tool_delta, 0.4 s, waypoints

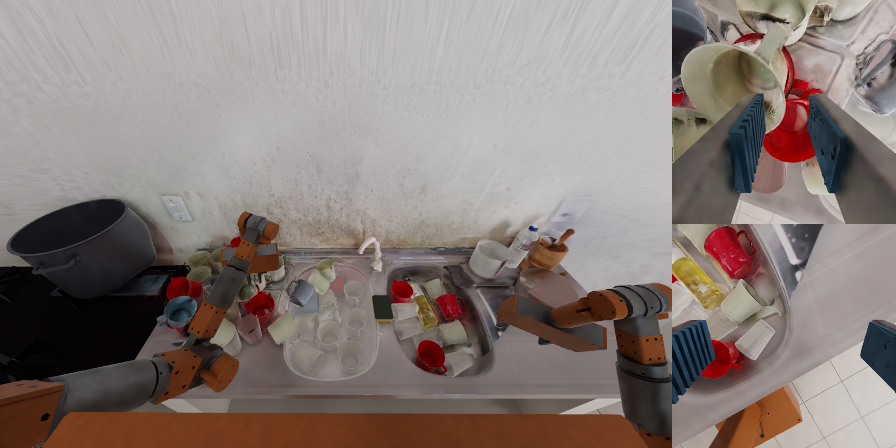R 489 615 292, 17 94 30, 86 0 -50, 87. L -287 643 487, -18 98 10, 94 14 30, 25. Base. Camera 925, -1 63 77, 100 1 0

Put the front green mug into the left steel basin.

R500500500500500500501 L499503552500501501501 B500500500
